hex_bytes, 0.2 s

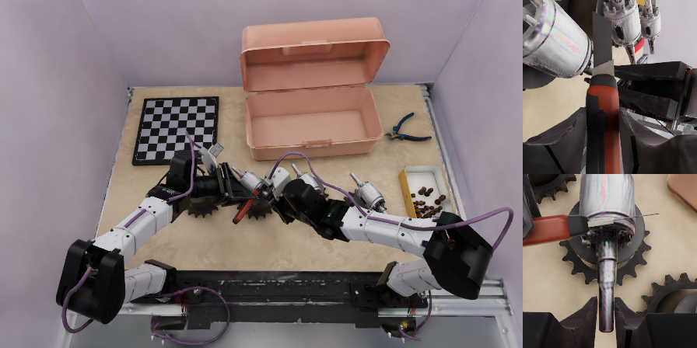R 20 880 369, -56 62 55, 68 -3 73, 16. L -61 827 374, 86 43 28, 47 -88 -5, 31. Camera 977, -2 88 47, 100 3 0

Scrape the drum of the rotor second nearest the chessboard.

800800800800800800FFF78886581E7CD7B3855FFF
